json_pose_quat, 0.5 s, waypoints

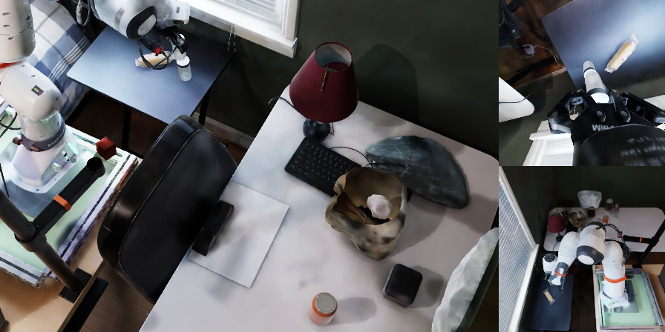R 157 483 37, 9 22 -97, -92 39 0, 44. Camera 907 -527 1541, -20 42 -88, 90 44 0
{"arm": {"position": [0.157, 0.483, 0.037], "rotation": [0.102, -0.548, 0.827, 0.067], "gripper": 0.044}}

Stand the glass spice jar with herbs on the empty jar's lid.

{"arm": {"position": [0.161, 0.492, 0.035], "rotation": [0.107, -0.547, 0.827, 0.071], "gripper": 0.020}}
